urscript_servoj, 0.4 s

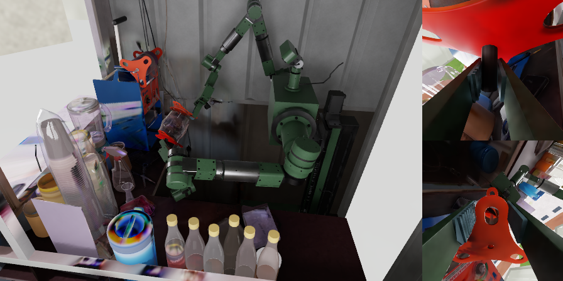R joints -110 -99 -89 123 -89 -52 -82, 440 -84 210, 32 73 -60, -39 68 62, 42. L joints -11 75 66 -101 61 78 -114, 564 54 128, 62 -76 20, -36 -50 -79, 18. Camera 185 1125 905, 11 -82 -56, -99 -14 0
servoj([-1.9209, -1.7361, -1.5468, 2.1538, -1.5504, -0.9027, -1.4302]) # right
rq_move(131) # right
servoj([-0.1862, 1.3160, 1.1563, -1.7597, 1.0631, 1.3688, -1.9979]) # left
rq_move(203) # left

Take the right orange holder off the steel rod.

servoj([-1.8293, -1.6638, -1.6199, 2.2016, -1.6912, -0.9334, -1.3790]) # right
rq_move(255) # right
servoj([-0.1862, 1.3160, 1.1564, -1.7597, 1.0631, 1.3688, -1.9996]) # left
rq_move(255) # left
